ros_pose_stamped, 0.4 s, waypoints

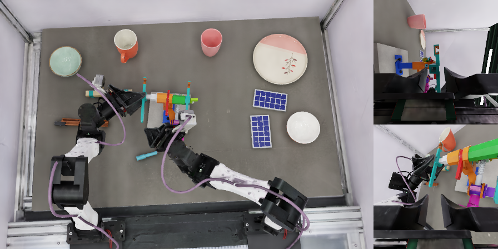R 307 86 198, 82 48 -30, 15 -70 -70, 33. L 425 121 183, 61 -79 -3, -1 -4 100, 47. Camera -14 -11 1441, 26 -1 -97, -5 -100 0
right_pose: {position: {x: 0.3071, y: 0.0859, z: 0.1978}, orientation: {x: -0.799, y: 0.119, z: -0.459, w: 0.370}}
right_gripper: {position: 0.0327}
left_pose: {position: {x: 0.4252, y: 0.1205, z: 0.1832}, orientation: {x: 0.682, y: 0.221, z: 0.234, w: 0.656}}
left_gripper: {position: 0.0467}

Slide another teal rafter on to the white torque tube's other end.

right_pose: {position: {x: 0.3072, y: 0.0862, z: 0.1983}, orientation: {x: -0.798, y: 0.121, z: -0.460, w: 0.371}}
right_gripper: {position: 0.0331}
left_pose: {position: {x: 0.4250, y: 0.1202, z: 0.1807}, orientation: {x: 0.685, y: 0.222, z: 0.228, w: 0.656}}
left_gripper: {position: 0.0433}
